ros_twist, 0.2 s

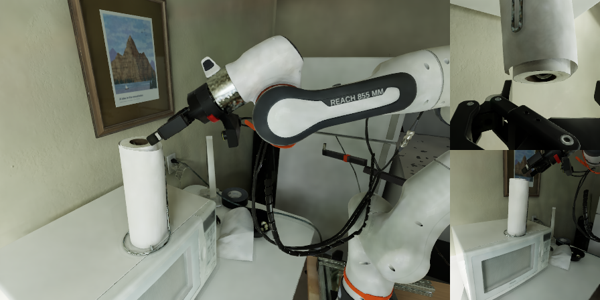R 533 102 618, 83 16 -53, -19 98 0, 88. Camera 227 556 790, 27 -89 -37, -96 -29 0

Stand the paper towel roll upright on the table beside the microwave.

twist: {linear: {x: 0.017, y: 0.000, z: -0.016}, angular: {x: 0.00, y: 0.00, z: 0.00}}
gripper: {position: 0.088}
